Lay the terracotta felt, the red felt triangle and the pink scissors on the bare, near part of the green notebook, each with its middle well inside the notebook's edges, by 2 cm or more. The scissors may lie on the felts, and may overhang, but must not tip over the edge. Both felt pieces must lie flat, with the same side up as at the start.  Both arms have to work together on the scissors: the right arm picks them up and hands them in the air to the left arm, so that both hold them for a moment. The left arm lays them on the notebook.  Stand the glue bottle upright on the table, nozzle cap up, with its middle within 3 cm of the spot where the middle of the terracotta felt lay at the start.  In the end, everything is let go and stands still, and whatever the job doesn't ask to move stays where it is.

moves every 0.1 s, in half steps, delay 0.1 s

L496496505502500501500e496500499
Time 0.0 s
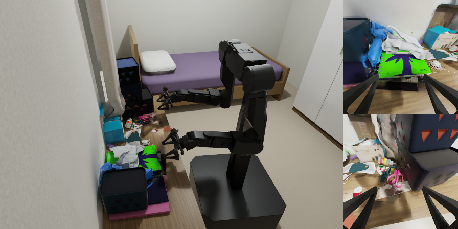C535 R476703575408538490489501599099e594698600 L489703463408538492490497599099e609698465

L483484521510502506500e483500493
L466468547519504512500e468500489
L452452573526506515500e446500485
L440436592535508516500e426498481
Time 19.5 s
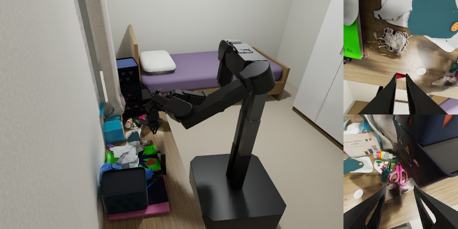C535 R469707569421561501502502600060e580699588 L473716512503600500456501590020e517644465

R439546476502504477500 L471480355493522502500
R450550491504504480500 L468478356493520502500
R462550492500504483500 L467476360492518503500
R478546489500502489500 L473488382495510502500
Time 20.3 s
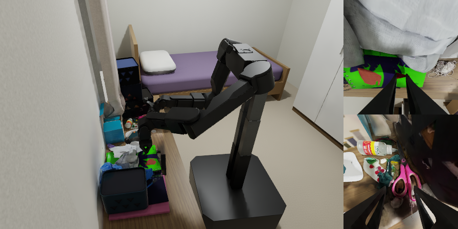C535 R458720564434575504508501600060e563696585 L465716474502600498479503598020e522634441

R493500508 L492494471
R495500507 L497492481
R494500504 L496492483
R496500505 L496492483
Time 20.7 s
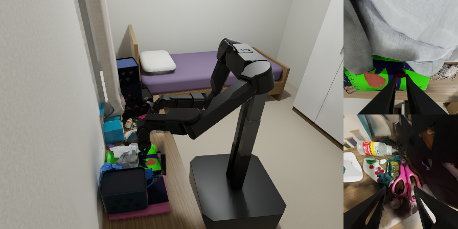C535 R457720565434575505508501600060e562696586 L464717471502600497478503598020e522634440

L498494484
L500496489
L500498496
hold
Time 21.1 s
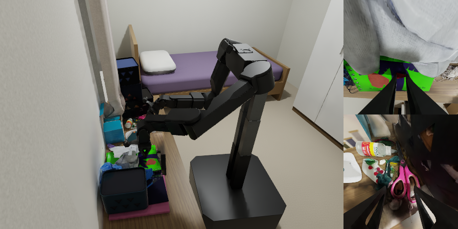C535 R457720565434575505508500600060e562696586 L465717469502600496478504597020e522633440

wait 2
R499508502 L499504502
R497516503 L499510502
R499524504 L499514502
R501524503 L497514501
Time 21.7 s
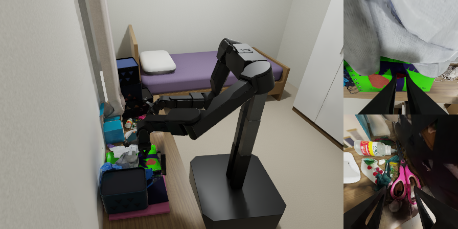C535 R456722565433574505508500600060e562696587 L464717469502600496478504597020e522633440

R503520503e499498514 L499510504
R503518503e498498516 L502508507
R500512504 L503508510
R502508501 L503508510
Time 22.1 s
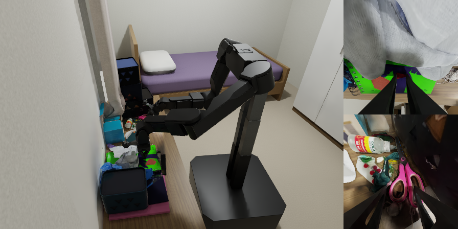C535 R456725565433574505507500600060e561695588 L463718467501600496477505597020e522634440

R503506497 L503508510501502498519
R503506497 L502506512501502498519
R503506497 L501504509500500500513
R503506497 L500502504
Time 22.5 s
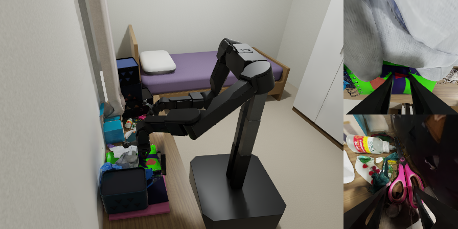C535 R456725566433574505508500600060e561695588 L464718468501600496478504597036e522634440

R503506497
R503506497
R503504497
R503504497
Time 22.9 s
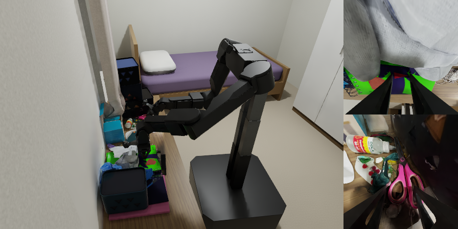C535 R456725566433574505508500600060e561695588 L464718468501600496478504597037e522634440

R503504497
R503504497
hold
R502502501500498500474
R502502501500498500474
R503502499500500500486
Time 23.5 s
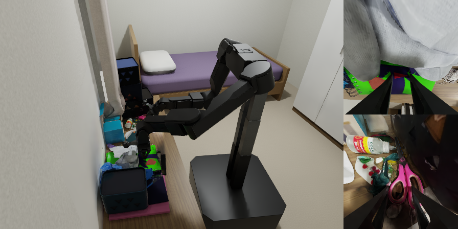C535 R456725565433574505508500600048e561695588 L464718468501600496478505597037e522634440

R502502501500500500487
R503500499500500500487
R502500501500500500487
R500482500500500504490 L500490496500500500509
R500464500501500509490 L499478491500500500509
R503438499500500515490 L497458490503508503506
R503414499502500522490 L493440497507518509500
